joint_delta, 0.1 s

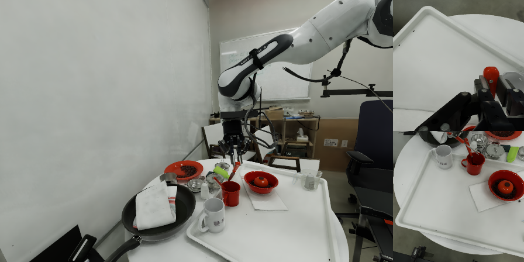R joints -10 32 3 -92 26 98 39, 591 40 257, -32 51 -80, 83 55 3, 17. Camera 406 559 528, 55 -80 -25, -83 -55 -7

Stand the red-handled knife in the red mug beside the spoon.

R499521495532503472530483
